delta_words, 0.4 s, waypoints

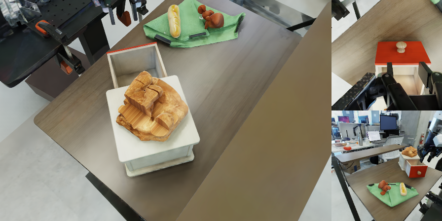R -89 386 415, 4 96 -28, 96 4 27, 43. Camera 542, 0 89 45, 100 0 0

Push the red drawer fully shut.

R down 80 away 10 tipright 2 close 1
